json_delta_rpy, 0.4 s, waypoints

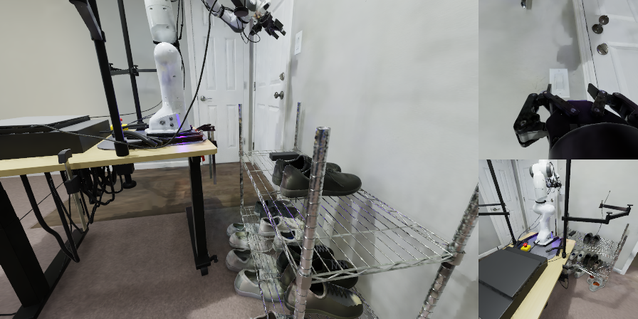R 702 134 570, 83 -6 -55, 9 100 3, 87. Camera -47 -1039 217, 34 88 -33, 93 -36 -1

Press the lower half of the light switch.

{"arm": {"position": {"x": -11.2, "y": -2.5, "z": -3.7}, "rotation": {"roll": -1.5, "pitch": 1.4, "yaw": 0.0}}}
